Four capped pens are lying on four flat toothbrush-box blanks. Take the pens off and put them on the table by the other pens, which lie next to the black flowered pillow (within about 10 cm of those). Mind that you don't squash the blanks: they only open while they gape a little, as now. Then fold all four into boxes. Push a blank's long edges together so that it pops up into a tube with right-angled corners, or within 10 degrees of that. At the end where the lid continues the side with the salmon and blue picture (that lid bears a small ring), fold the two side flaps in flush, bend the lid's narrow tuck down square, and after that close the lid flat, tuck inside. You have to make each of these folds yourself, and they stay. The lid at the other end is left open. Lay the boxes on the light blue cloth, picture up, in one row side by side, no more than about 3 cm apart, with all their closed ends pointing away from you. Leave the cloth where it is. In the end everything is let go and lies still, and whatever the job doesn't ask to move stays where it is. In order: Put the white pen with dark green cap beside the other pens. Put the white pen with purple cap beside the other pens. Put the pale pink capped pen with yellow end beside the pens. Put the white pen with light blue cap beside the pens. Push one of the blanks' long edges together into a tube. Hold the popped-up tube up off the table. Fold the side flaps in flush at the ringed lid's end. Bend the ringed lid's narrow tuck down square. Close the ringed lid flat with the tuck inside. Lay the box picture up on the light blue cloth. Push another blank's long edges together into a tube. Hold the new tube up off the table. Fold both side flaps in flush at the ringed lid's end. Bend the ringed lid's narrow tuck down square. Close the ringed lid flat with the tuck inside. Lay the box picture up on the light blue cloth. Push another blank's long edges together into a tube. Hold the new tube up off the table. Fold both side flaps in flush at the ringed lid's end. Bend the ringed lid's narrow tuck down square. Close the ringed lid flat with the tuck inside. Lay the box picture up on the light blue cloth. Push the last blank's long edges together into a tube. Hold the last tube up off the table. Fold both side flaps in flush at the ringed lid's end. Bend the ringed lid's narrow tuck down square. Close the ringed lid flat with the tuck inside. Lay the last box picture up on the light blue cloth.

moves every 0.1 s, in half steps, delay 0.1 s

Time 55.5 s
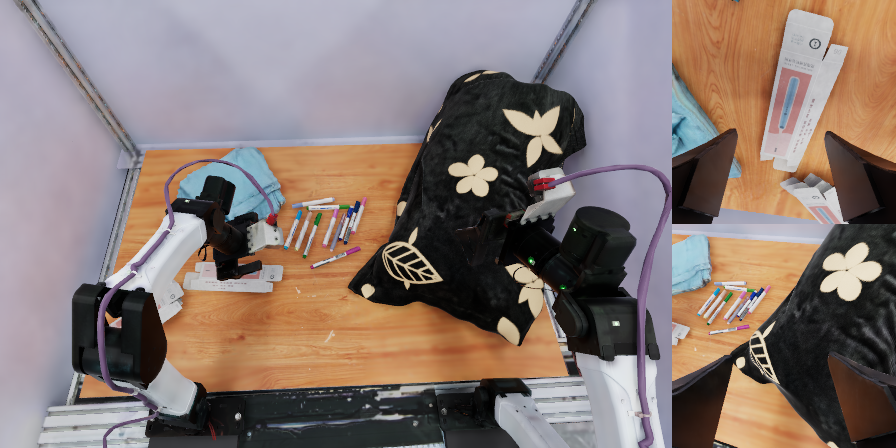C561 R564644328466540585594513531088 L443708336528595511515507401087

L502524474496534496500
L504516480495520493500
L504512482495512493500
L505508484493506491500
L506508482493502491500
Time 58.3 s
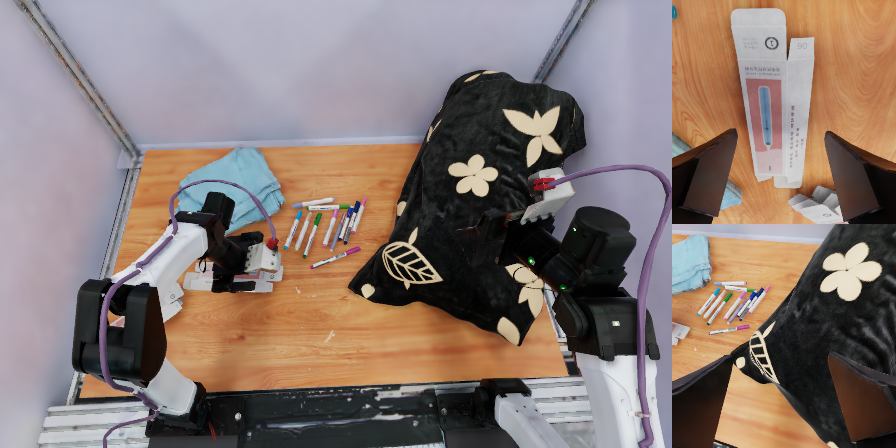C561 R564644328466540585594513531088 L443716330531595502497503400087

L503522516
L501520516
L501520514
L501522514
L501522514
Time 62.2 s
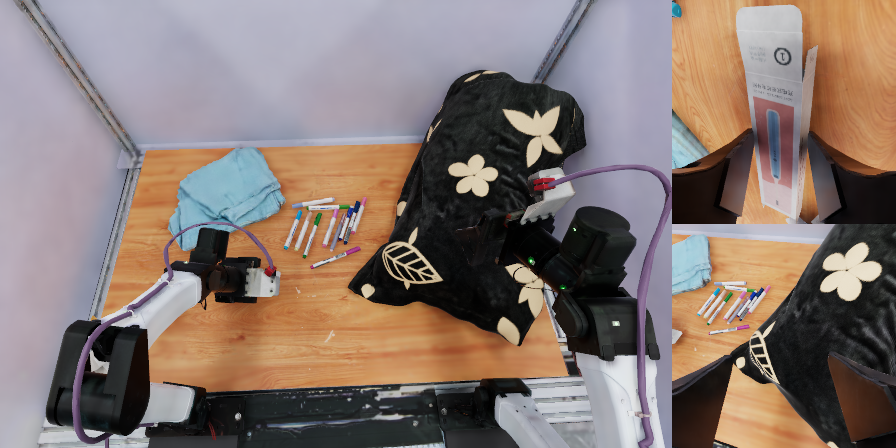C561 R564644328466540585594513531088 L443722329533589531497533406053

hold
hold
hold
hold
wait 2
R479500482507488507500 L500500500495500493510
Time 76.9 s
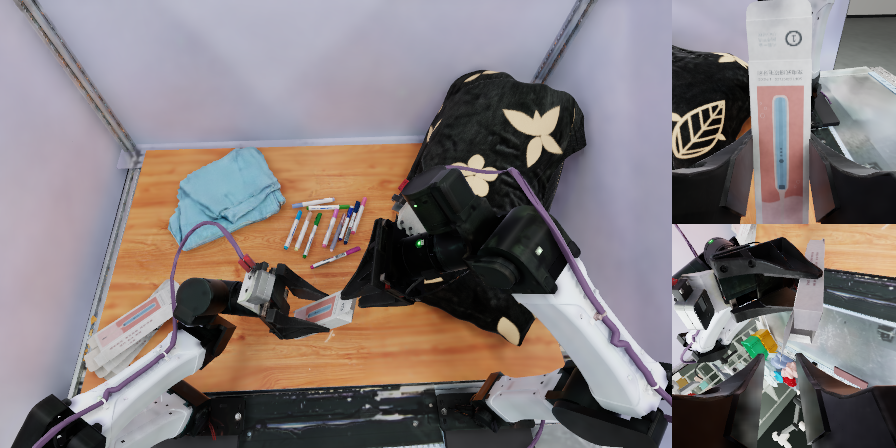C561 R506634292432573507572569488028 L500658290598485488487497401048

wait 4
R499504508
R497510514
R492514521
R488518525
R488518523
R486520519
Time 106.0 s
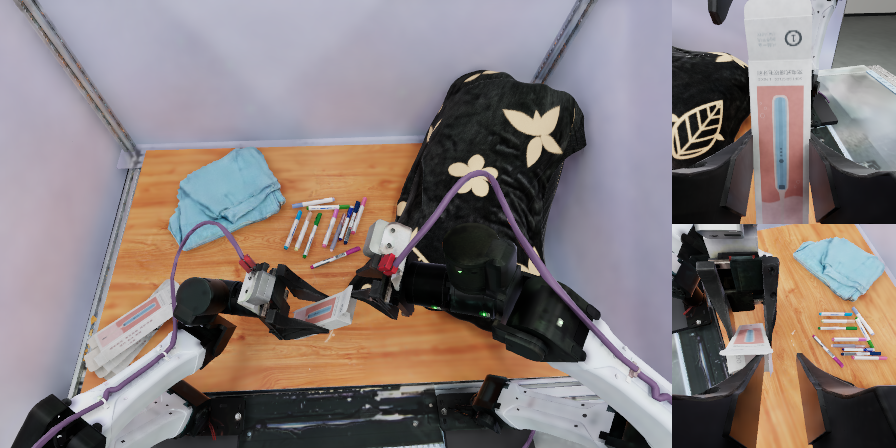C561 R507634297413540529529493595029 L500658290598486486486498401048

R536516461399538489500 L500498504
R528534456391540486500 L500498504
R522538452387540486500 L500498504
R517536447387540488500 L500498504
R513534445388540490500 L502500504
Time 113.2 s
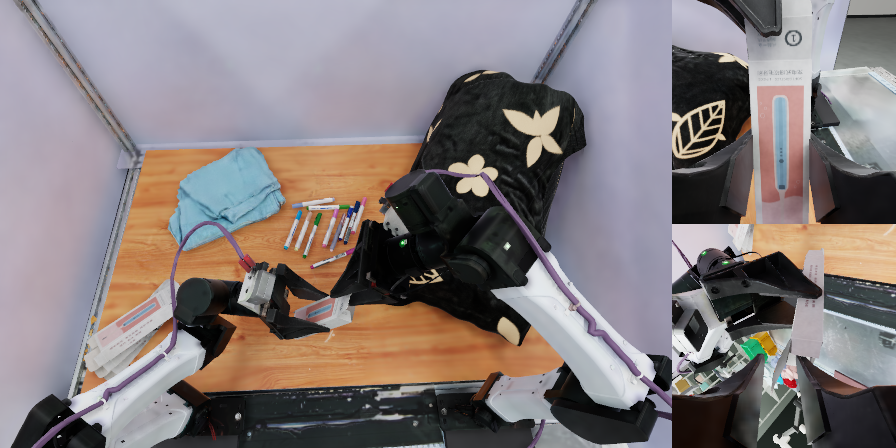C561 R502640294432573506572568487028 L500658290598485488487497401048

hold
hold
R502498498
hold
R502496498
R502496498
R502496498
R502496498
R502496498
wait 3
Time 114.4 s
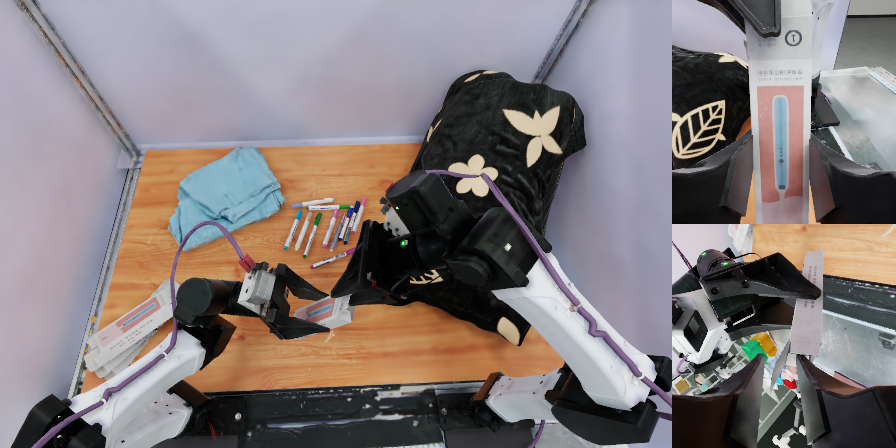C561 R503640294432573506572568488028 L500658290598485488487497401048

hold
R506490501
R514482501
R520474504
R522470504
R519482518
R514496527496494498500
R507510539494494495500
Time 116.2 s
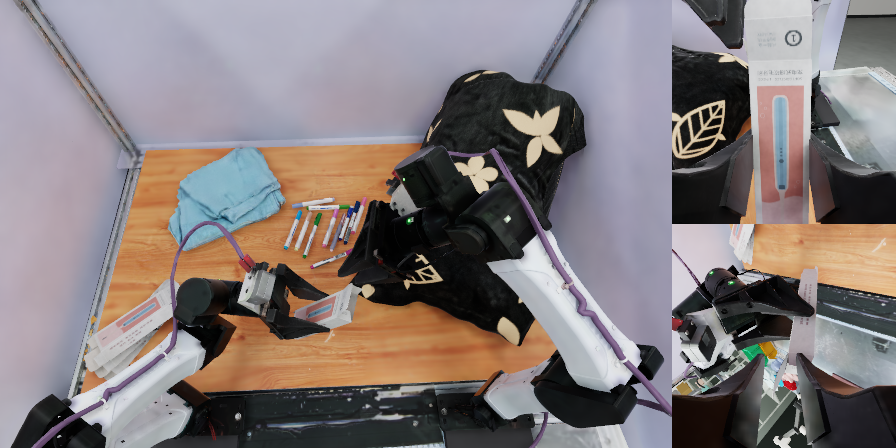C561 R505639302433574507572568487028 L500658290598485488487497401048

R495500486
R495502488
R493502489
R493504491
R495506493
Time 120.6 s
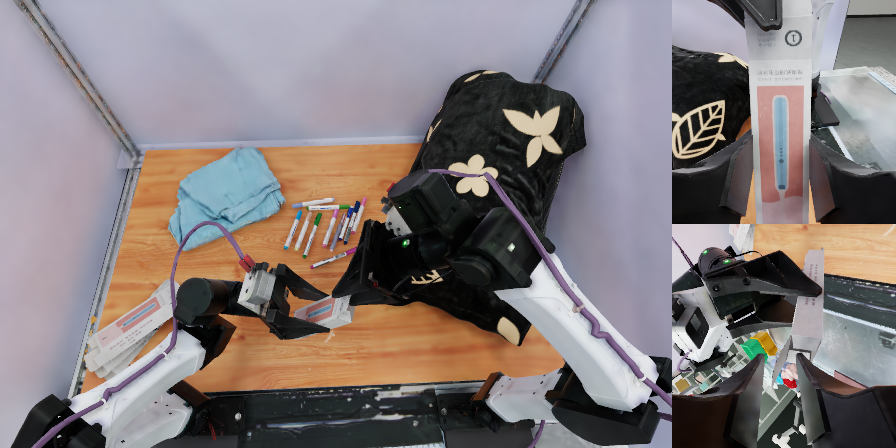C561 R503639294431573506572569488028 L500658290598485488487497401048

R523474488
R519480490
R515486491
R513490493
R510490495
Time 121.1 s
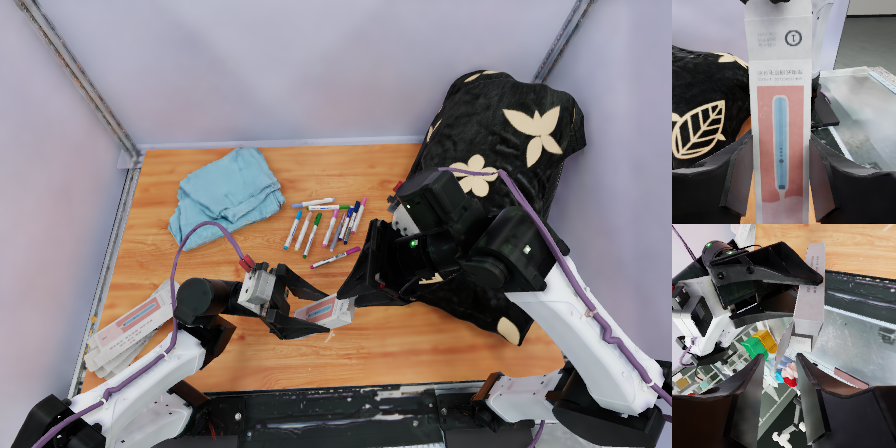C561 R505636292431572506572569488028 L500658290598485488487497401048

R508490495
R508490497
R506492497
R506496499
hold
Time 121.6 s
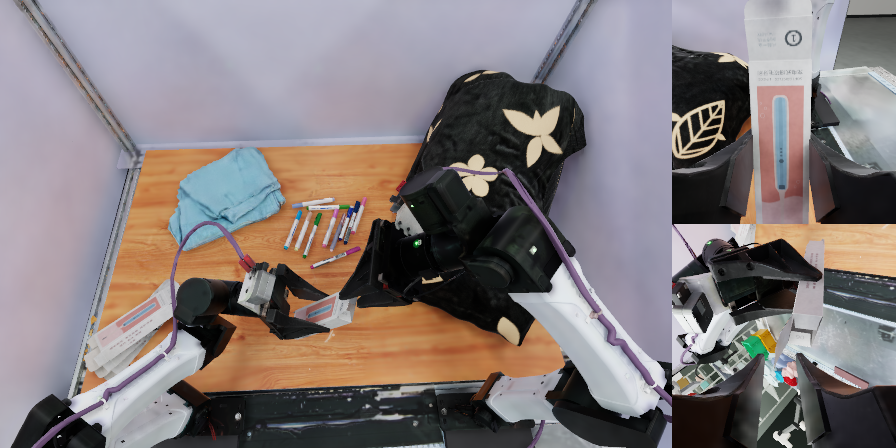C561 R506635292432573507572569488028 L500658290598485488487497401048

hold
hold
hold
hold
hold
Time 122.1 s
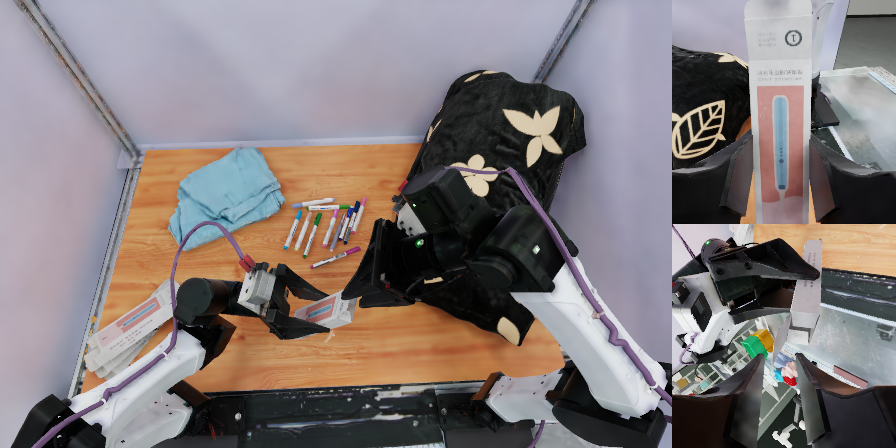C561 R506635292432573506572568488028 L500658290598485488487497401048

hold
R496502502
R494506501
R494506501
R494506501
R494506503
R496506504
R496506504500500498472
R494506501500500498472
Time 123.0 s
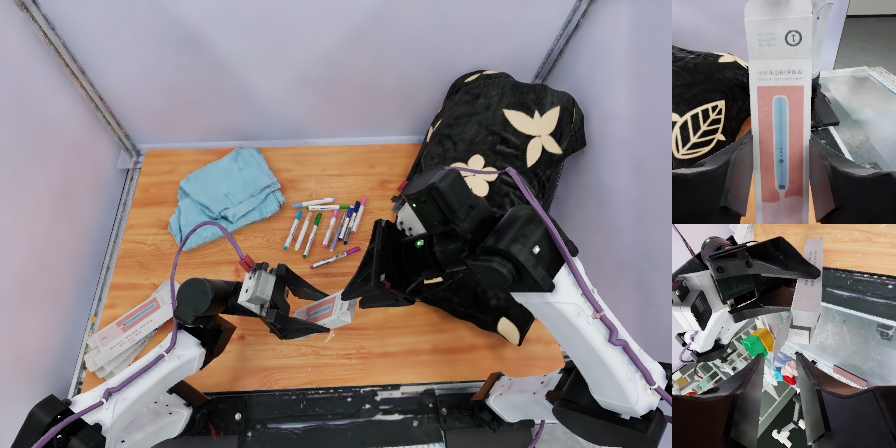C561 R506635292432573506572569488023 L500658290598485488487497401048

R494506501500500498483
R497506506
R497506506
R497506506
R498506504
R498506504
R498506504
R498504504
R498504504
R498504504
R498504502
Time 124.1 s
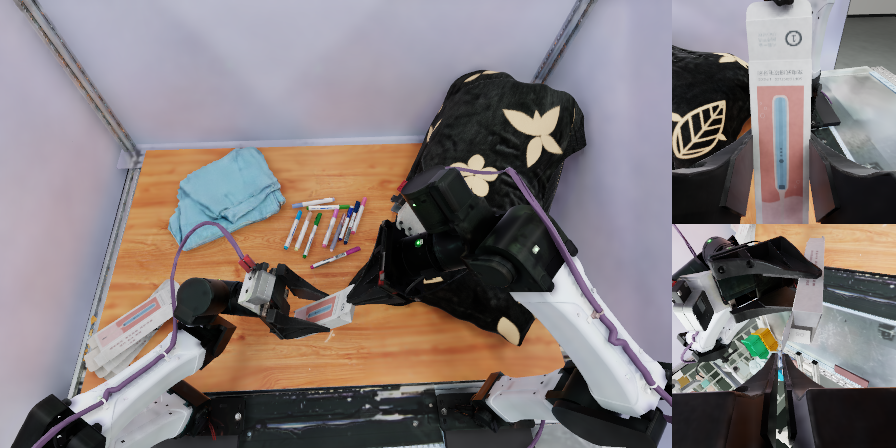C561 R506635292431572506571569488002 L500658290598485488487498401048

R500504502
R502504500
R502504500
R504504500
R504504500
R504504498
R504504498
R504504498
R504504500
R504504500502500498514
R504504498502500498514
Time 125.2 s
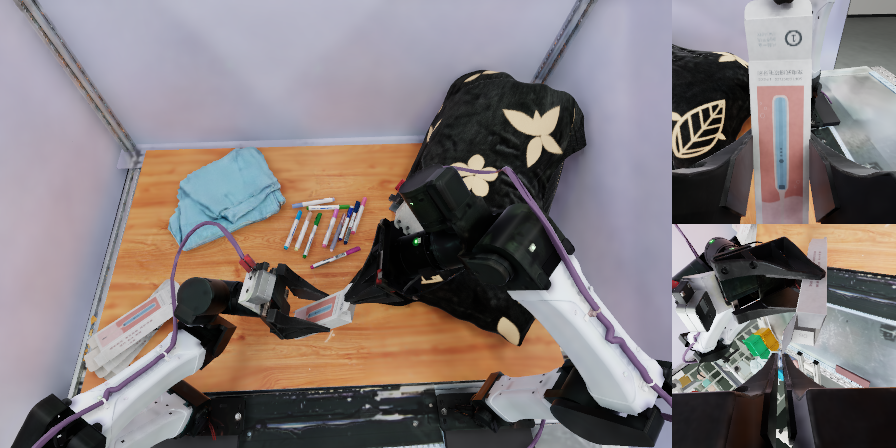C561 R505635292431572506571569488003 L500658290598486488487497401048

R504504500500500498512
R501496494
R501492492493500505500
R499490492493500505500
R499490492495500506500
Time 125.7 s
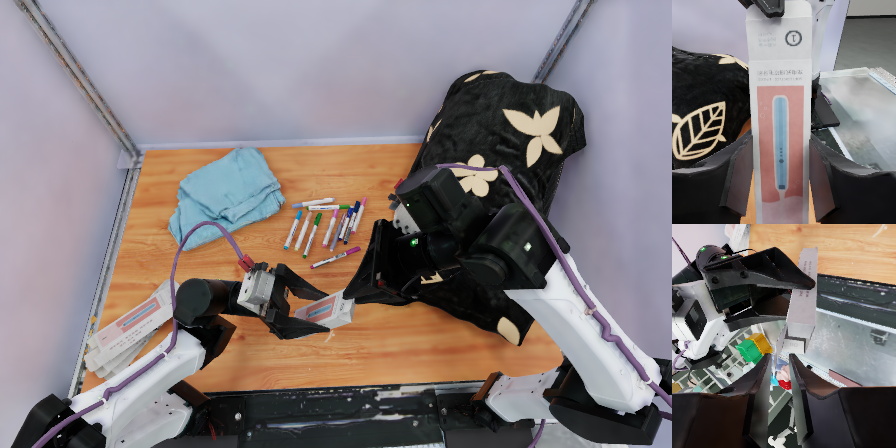C561 R506637293434575508574567490015 L500658290598485488487498401048

R497490492495500506500
R495492493495500506500
R496492496
R498492498
R498492500
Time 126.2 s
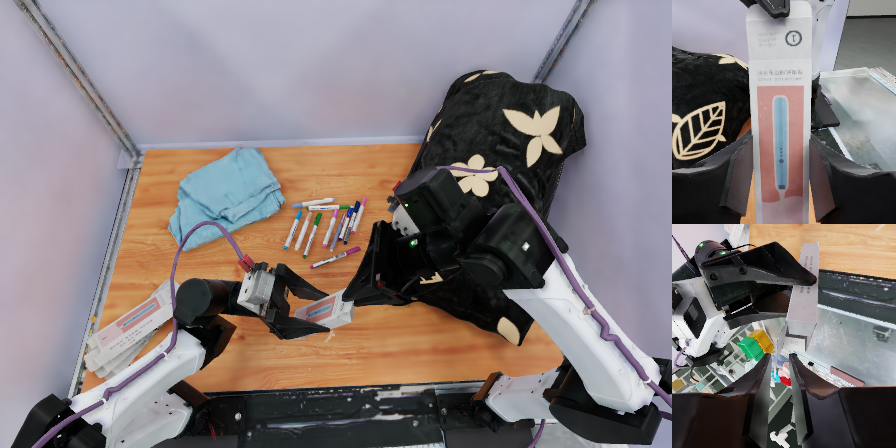C561 R505637292433574506573567489015 L500658290598485488487498401048

R498492500
R498492500
R498492500
R498494500
R498494500
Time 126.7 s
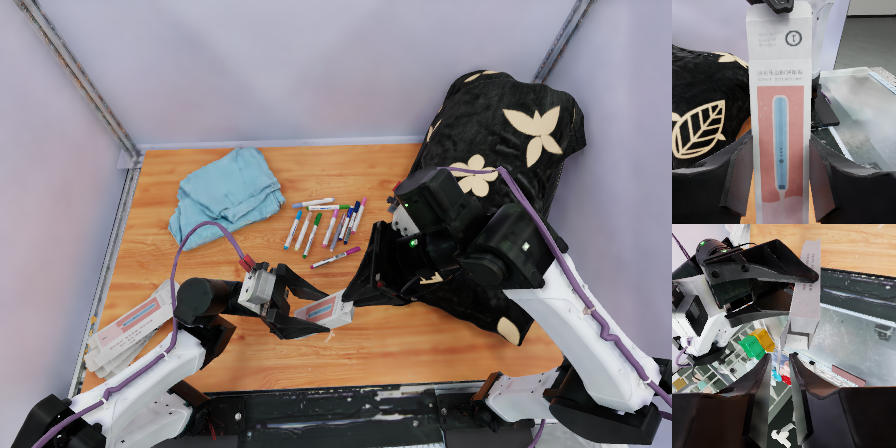C561 R505637292433574505573567488015 L500658290598485488487497401048

R500494502
R500496502
hold
hold
hold
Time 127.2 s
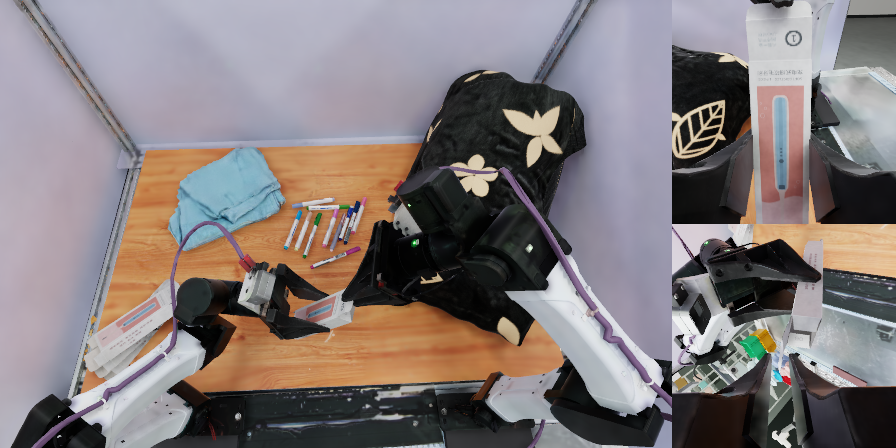C561 R505636292432573506572568488015 L500658290598485488487497401048

R500500500500500500485
R500500500500500500485
R500500500500500500492
hold
hold
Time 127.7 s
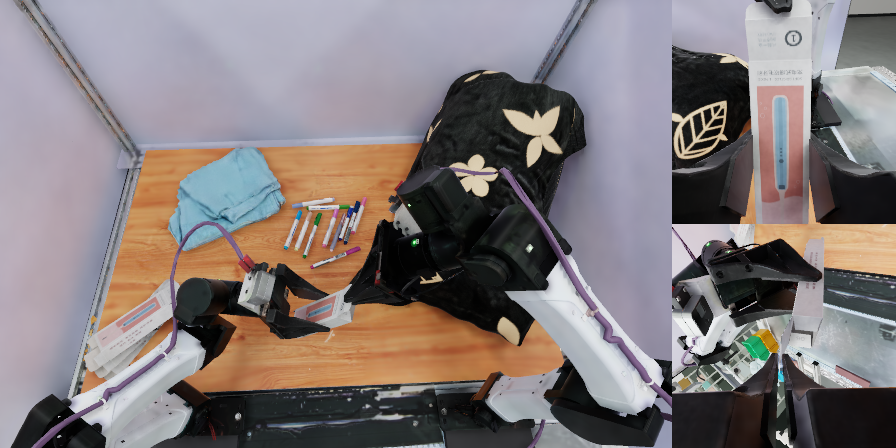C561 R505636292432573506572568487003 L500658290598485488488499401048

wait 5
R496496502504498504498
R492492501505498510498
R492492501506498521498
R492488503507498529498
R492488503507500539498
R488486503508498545498
R484484505508498551498
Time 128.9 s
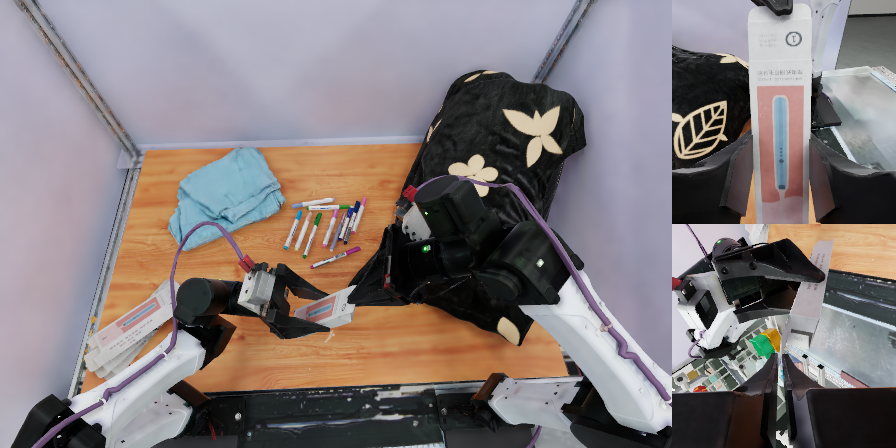C561 R507636292424564508563577488003 L500658290598485488488498401048

R479480506508498551498
R475476508507498553498
R475474508507496555498
R475474508507496555498
R477476506507496555498
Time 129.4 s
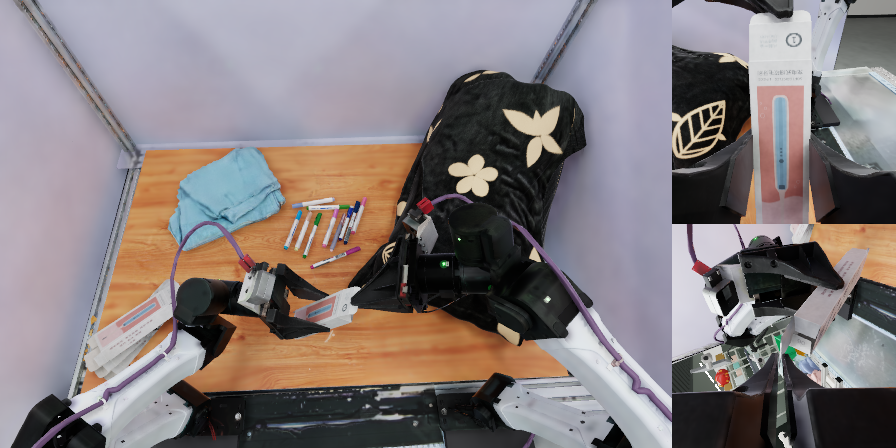C561 R507637292409540513539591491003 L500658290598485488487497401048

R477478506507496553498
R481482506505496553498
R483486507506496549498
R486490505504496547498
R486492505503496538498
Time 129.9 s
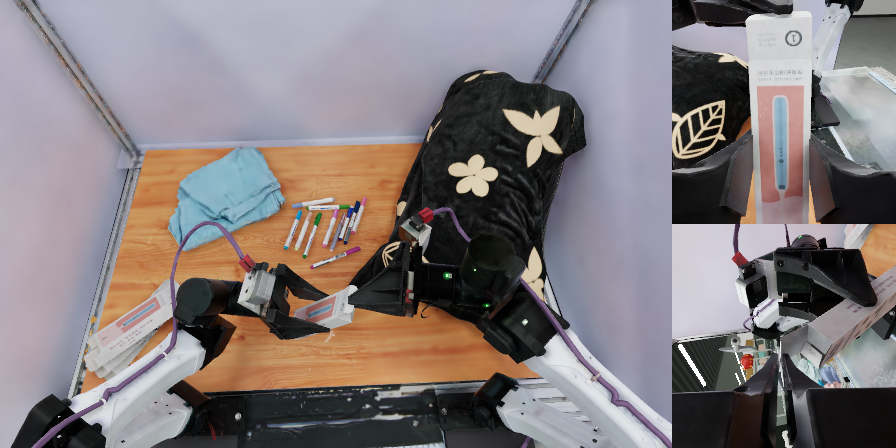C561 R506636292401510514510599496002 L500658290598485488487498401048

R488496505501498532498
R490498505500498524499
R490500505498498518499
R490500505497498512499
R490502505497498506499
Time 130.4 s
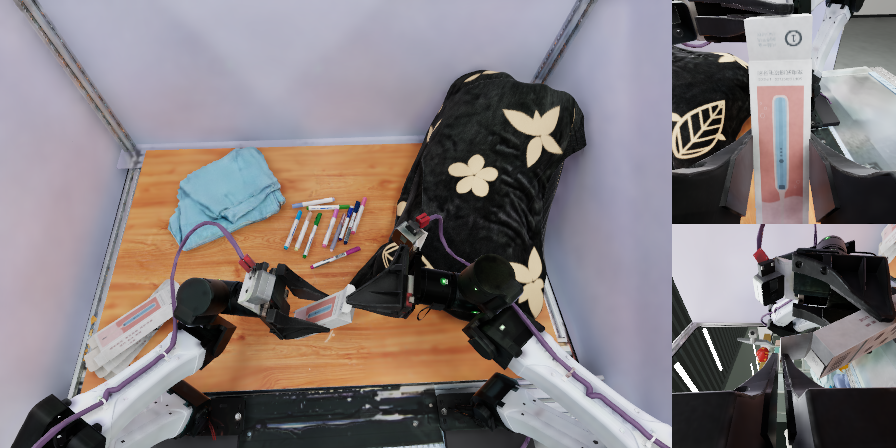C561 R505636292401493513493600499002 L500658290598485488487497401048

R492502503
R494502503
R494502503
R494502503
R494502503496500502515
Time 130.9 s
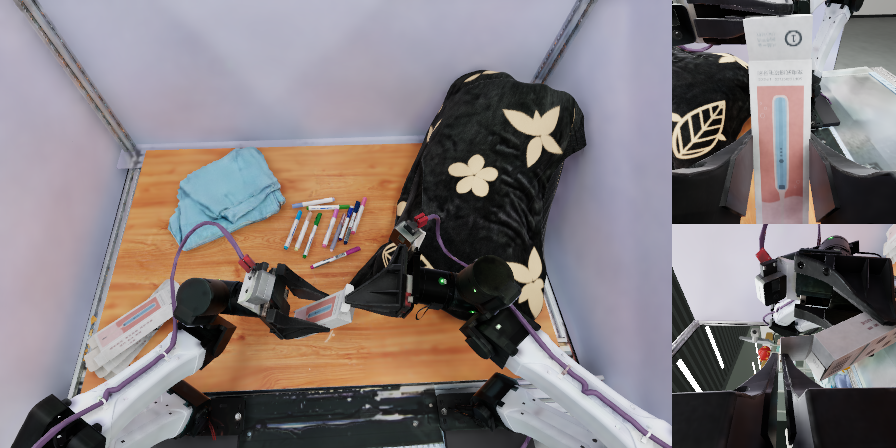C561 R504636292401491512491600499002 L500658290598485488487498401048

R496504504496500502515
R498504502496502500513
hold
hold
hold
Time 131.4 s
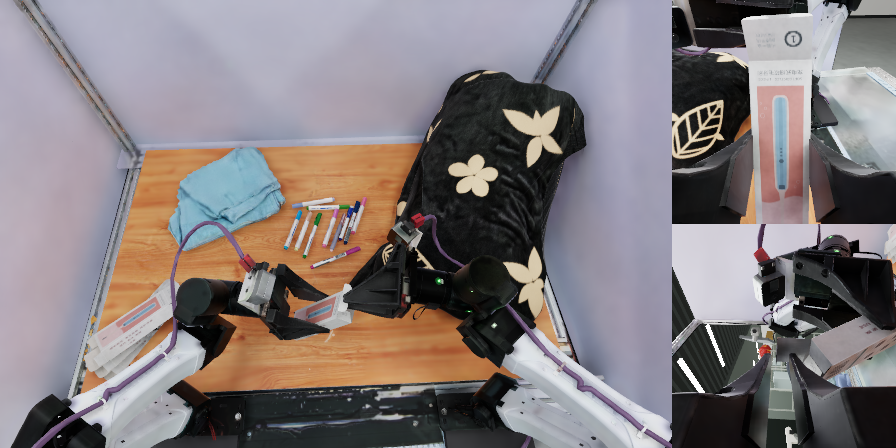C561 R503636292401491511491600499016 L500658290598485487487497401048

hold
R512500501
R520504500
R528504498
R530508499
R522508500
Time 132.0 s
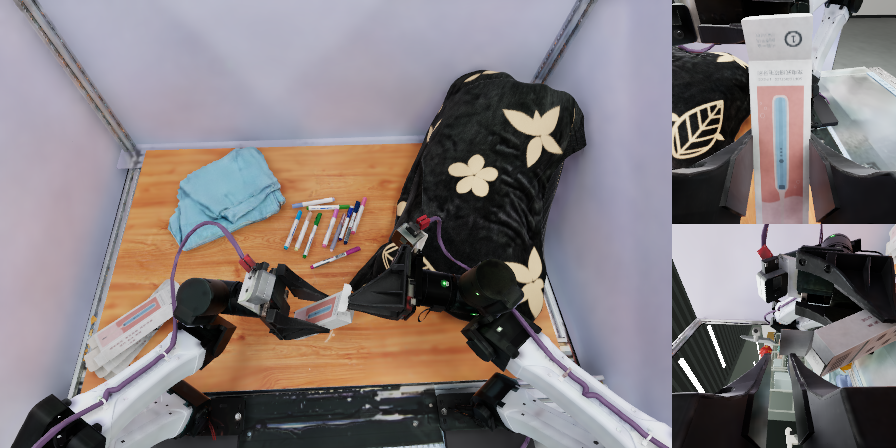C561 R506636292401490513490599500016 L500658290598485487487497401048

R512510499
R504510498496496498500
R502512498496496498500
R502510500
R502508500
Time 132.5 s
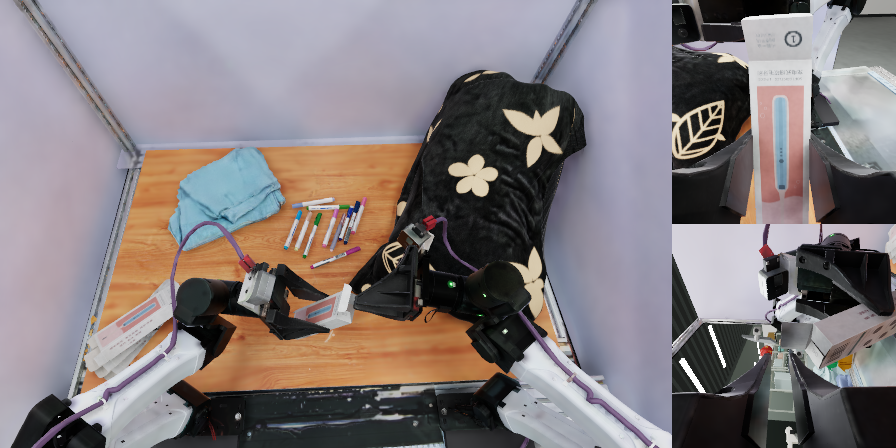C561 R508636291401490513490599499016 L500658290598485487487498401048

R502506502
R502504502
R500504502
hold
hold
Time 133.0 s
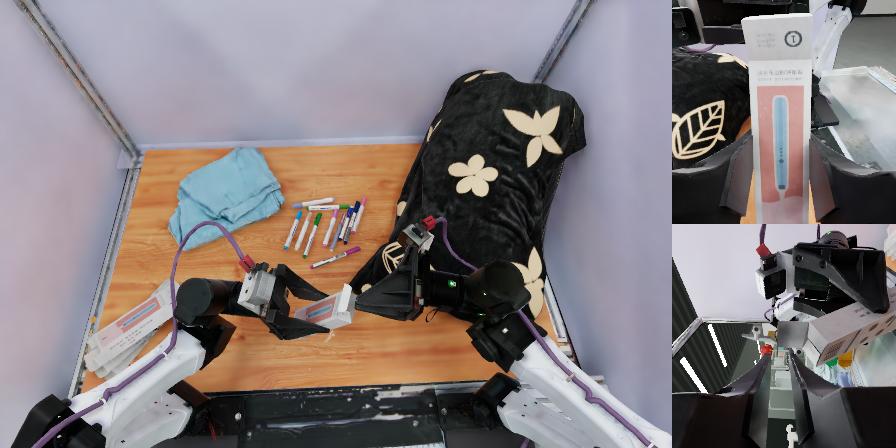C561 R508637291401491512490600498016 L500658290598485487487498401048

hold
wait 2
R498490500500500496493
R494480499499500492493
R488472499498500482486
R482460500502500474491
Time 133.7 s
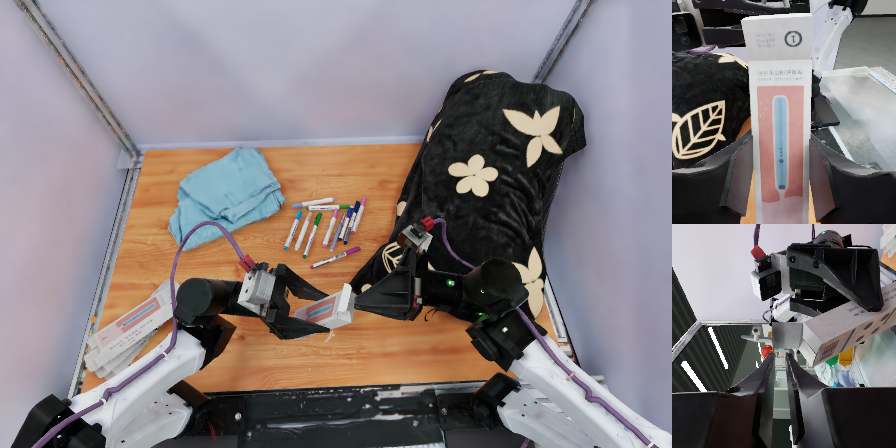C561 R508637292401494512493600495006 L500658290598485487487498401048

R474468502502500460500
R468488503497500446500
R467516505494504433500
R471536505491504425500
R486554501493504425500
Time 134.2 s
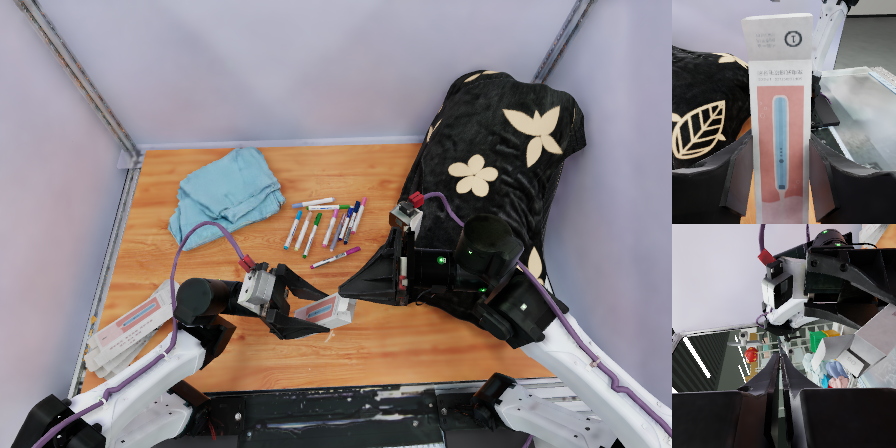C561 R501627293402515509515599495000 L500658290598485488487498401048

R496558498492504427500
R517556493497504444500
R529546491500502458500
R539534489502502474500
R539520489505500486500
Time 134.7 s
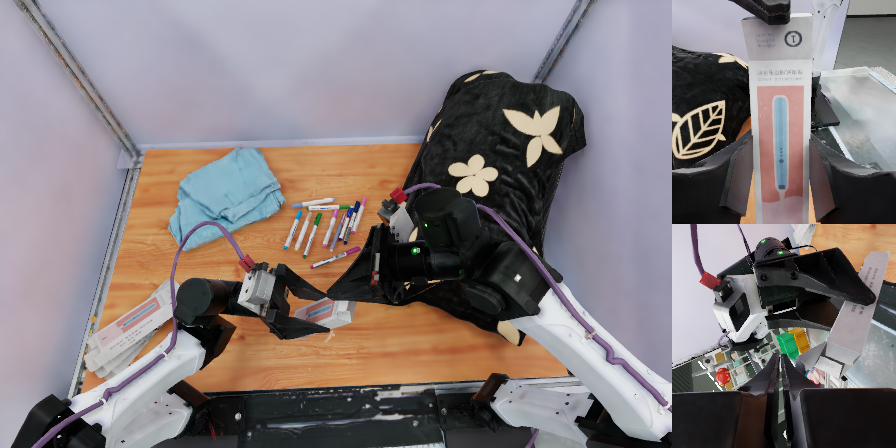C561 R499635293412547508546588489000 L500658290598485488487497401048

R535512491507500493500
R537512491506500497500
R531516489506498497500
R527520488504498496500
R517522487504496498500
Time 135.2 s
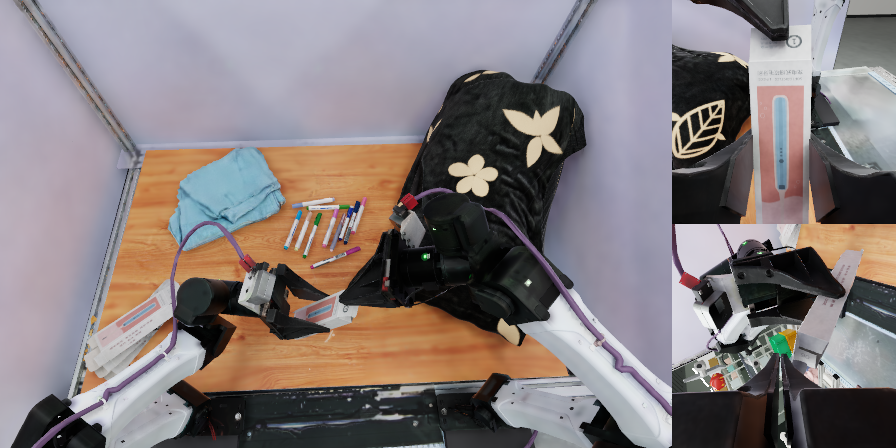C561 R503639293415551510550586488000 L500658290598486488487497401048

R511524489504496500500
R507518493506496501500
R503512494506496503500
R500506496508496503500
R498508496506496503500
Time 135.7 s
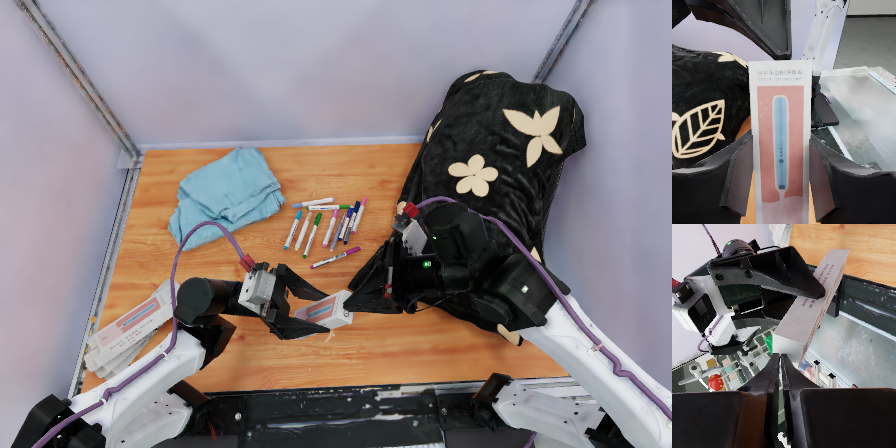C561 R505643292415552510551585488000 L500658290598486488487497401048

R498506496506496501500
R500506498
R500508498
R502508500
R510494497
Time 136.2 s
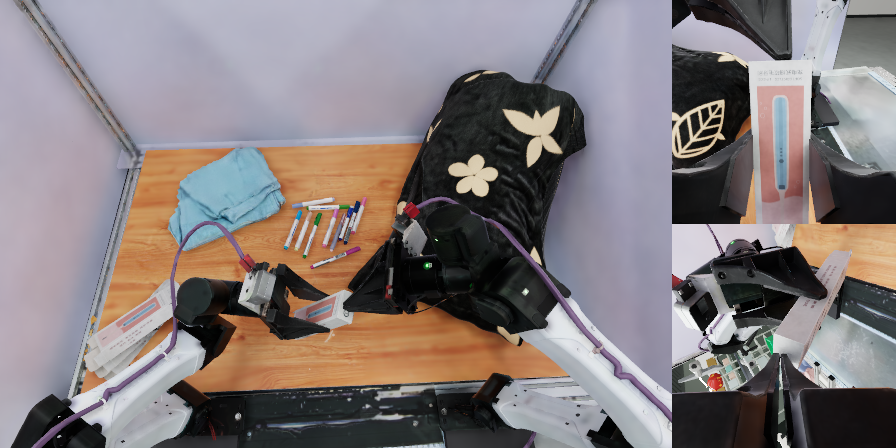C561 R504643292414550510549586489000 L500658290598486488487497401048

R518482498
R518482496
R514482495
R509480493
R505478492
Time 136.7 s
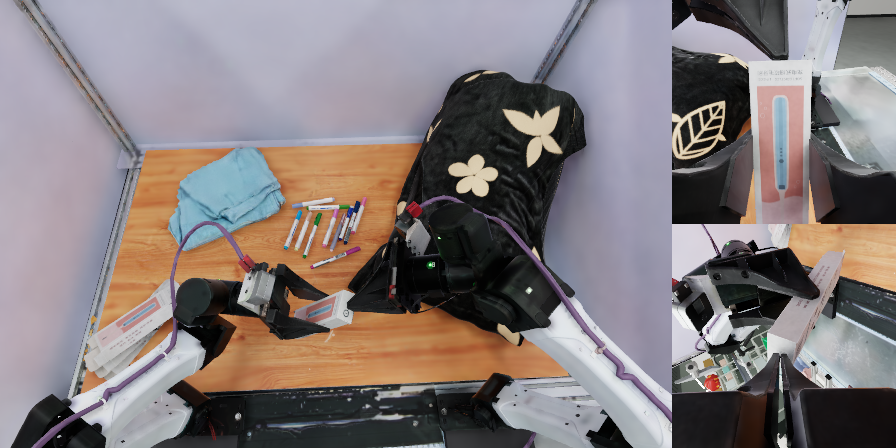C561 R506644292415552510551585490000 L500658290598485487487498401048

R505476494
R503476494
R502480496
R502488496
R502496498
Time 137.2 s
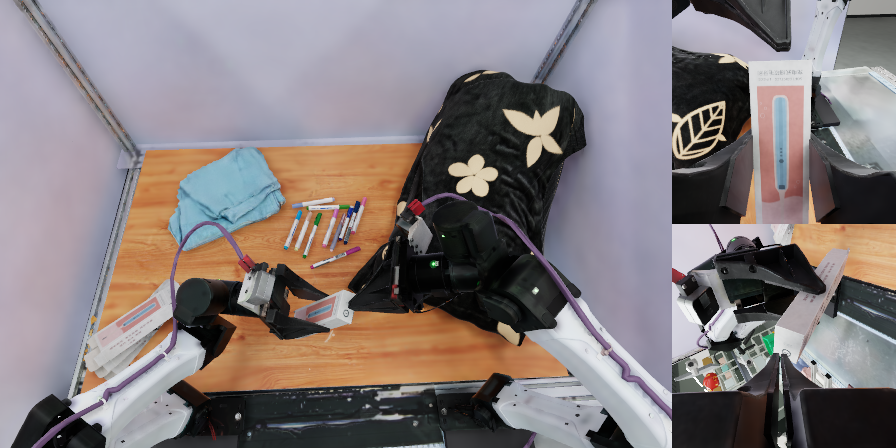C561 R507641292415551510551586491000 L500658290598485487487498401048

R500498498
hold
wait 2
R500500500502500500514 L485502515499492506490
R500500500504500502505 L469502527499486510490
R502500500510498503506 L441506553500472518490
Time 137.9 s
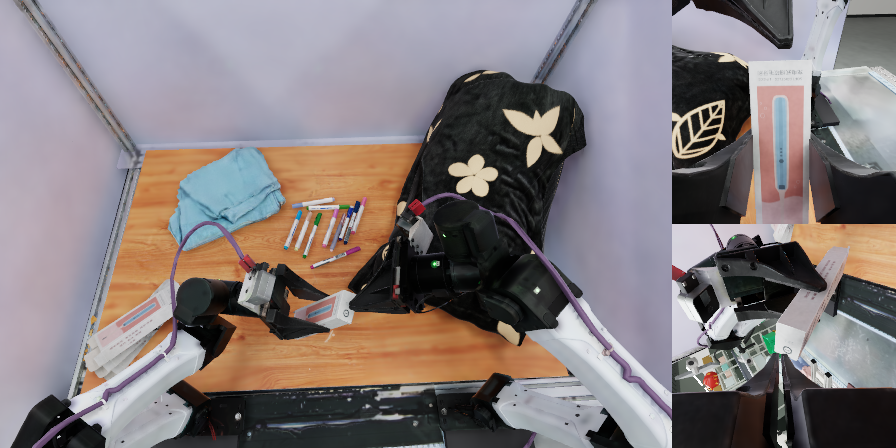C561 R507641291415551509551586491005 L499658291598486489488497401048

R504500500518498504500 L421506571502462522490
R506500501531496509508 L398520589499452532490
R510504501543496512507 L383538598492446539490
R512508505559496513514 L370556603482442543490
R511506509571494516510 L367568601476440542490
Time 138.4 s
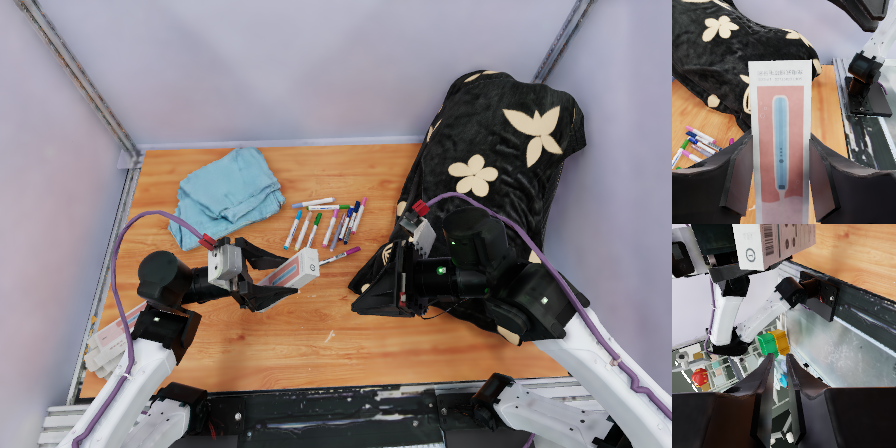C561 R508641290412547513547588503011 L481656310597499523523502403048

R509502511581494519517 L367578599470438540490
R509500515585494520511 L367580601468438539490
R509496515587494520517 L366576603469436537490
R507494517588494522510 L364568604469436535490
R507494517588494522517 L364564606469434531490
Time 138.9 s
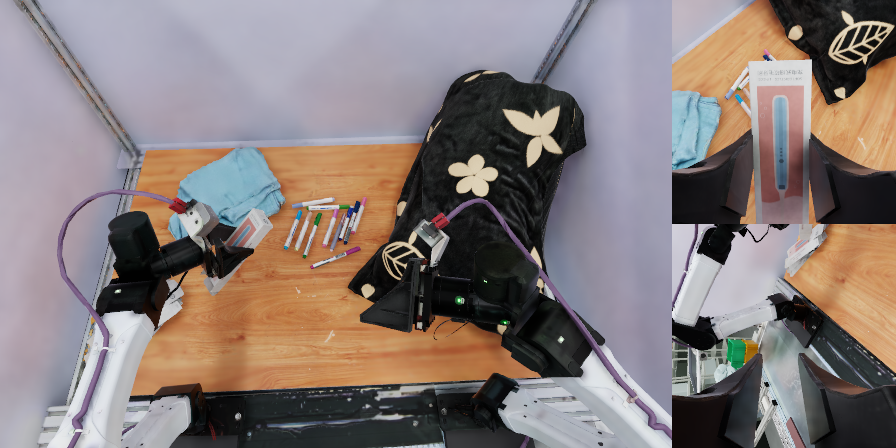C561 R512642288407529522536583543035 L455668332575527560563497423048

R507494517588494522511 L362562610469432529490
R509490517588496522517 L359560614469430527490
R509488515588494524510 L359558616468428523490
R511486509588492524517 L359560618466424519490
R512486505588492524511 L361562616465422515490
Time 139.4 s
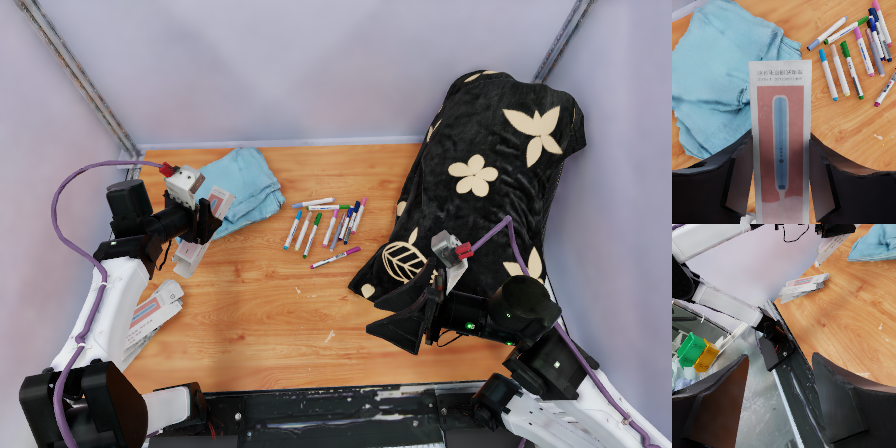C561 R515643288403506526524555580060 L430682354538554575590498456048

R510484503584490524514 L366570613465420511490
R510486499576490521508 L370574611463420507490
R508484499567492518510 L385576598466424501490
R508486495557494517505 L400576588468428497490
R507488495543496514505 L424570562476442496490
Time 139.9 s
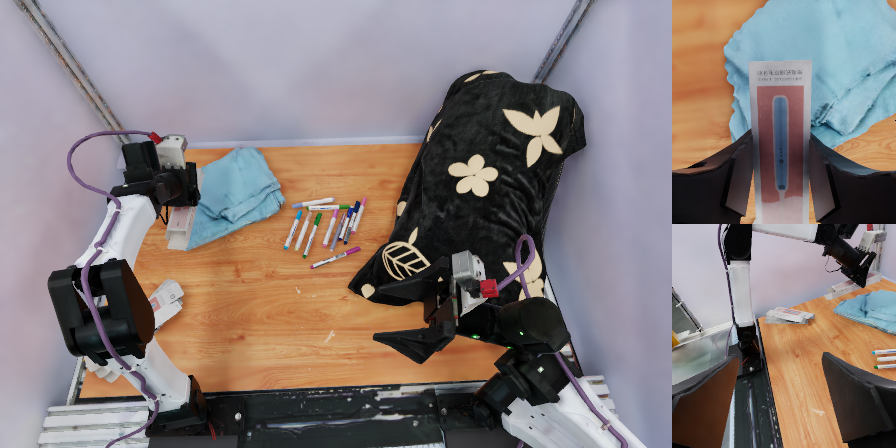C561 R517642288403485518515519597078 L408697378499573569600501500048

R506494497533498511500 L446562545480456494490
R504496500521500508500 L463546527488472495490
R502502502512500505500 L476532522494482495490
R502508504506502503500 L482530522500490496490
R501512506 L483532529502494496490
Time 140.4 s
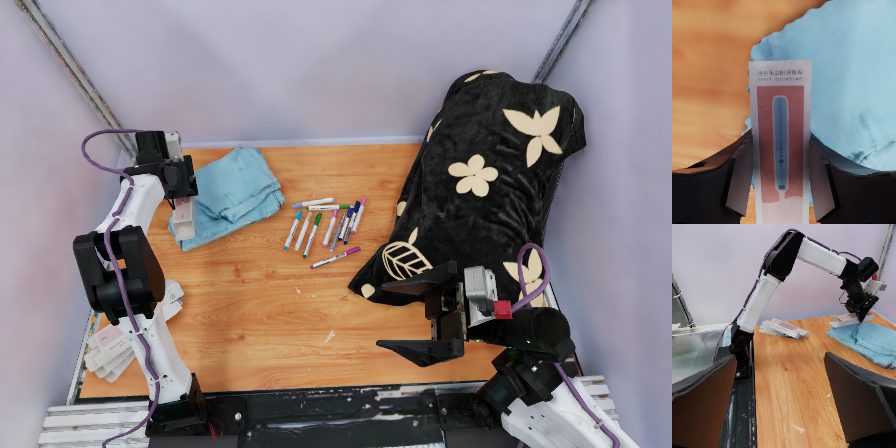C561 R518640286403477511511502599081 L400709386486580558598502520048

R499516508 L483534535504496496490
R499514508 L483532539506496497490
R501508508 L485522533508496497490
R501502506 L485510529510498499490
R501500506 L488498525510498499490
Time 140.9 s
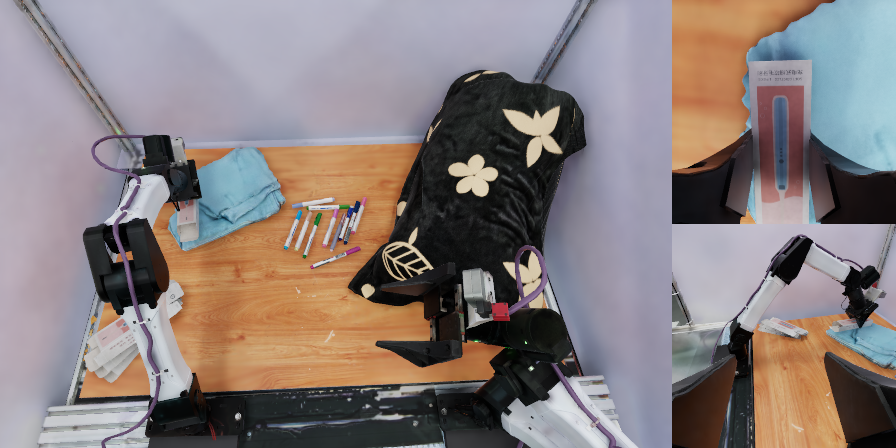C561 R518641287403477511511501599081 L399717389486582555598502522048

L488496521510498499490
L488498517508498499490
L490496517508498499490
L491498515506498497490
L491498515506498497490
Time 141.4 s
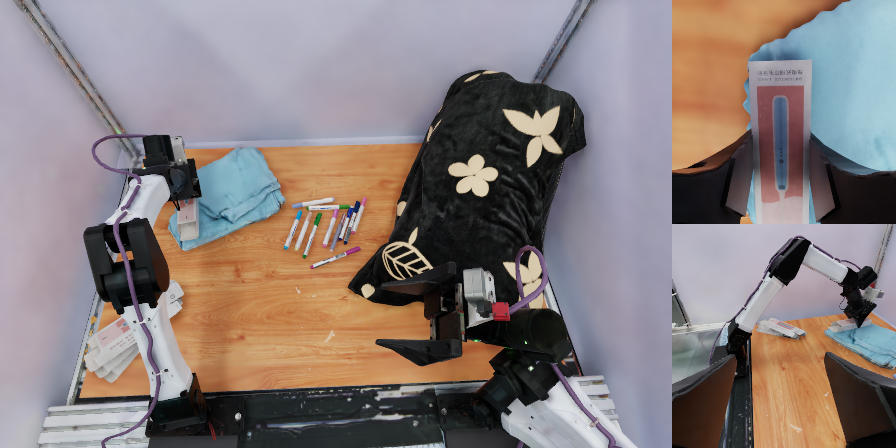C561 R518641287403477512512501599081 L399717390485581557598502522048

L491498513506498497490
L495496510
L499496506
L504498504
L508500503
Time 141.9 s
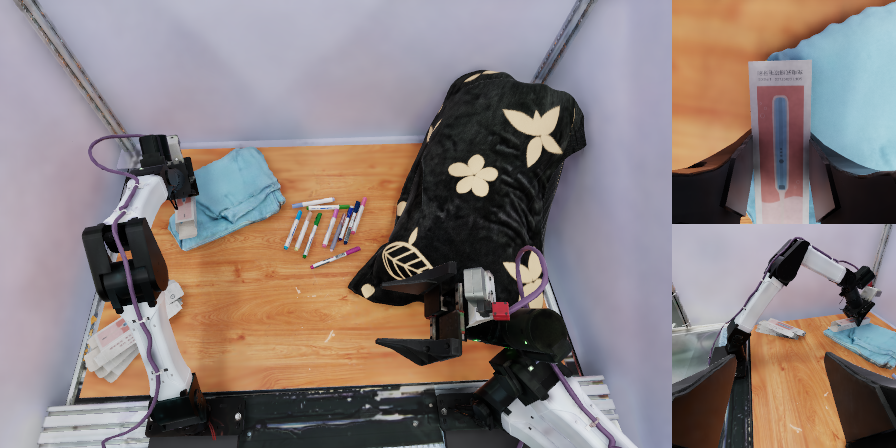C561 R518641287403477512512501599081 L396717391484580558597502524048

L506500503
L506500501
L504498500
L504500500
hold
